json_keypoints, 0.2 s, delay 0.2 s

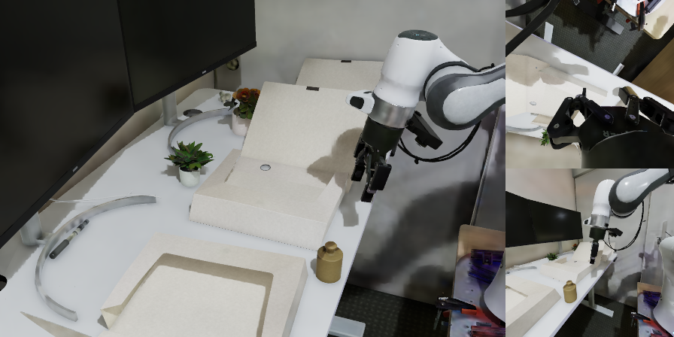R 371 72 124, 19 7 -98, -43 90 -2, 77. Camera 242 1088 745, 30 -81 -50, -94 -35 1
{"arm": {"points": [347.5, 63.4, 240.9, 391.7, 28.5, 124.4, 349.7, 116.0, 122.7]}}

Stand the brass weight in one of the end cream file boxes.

{"arm": {"points": [341.1, 116.5, 246.6, 393.5, 92.7, 130.6, 338.1, 172.6, 129.9]}}
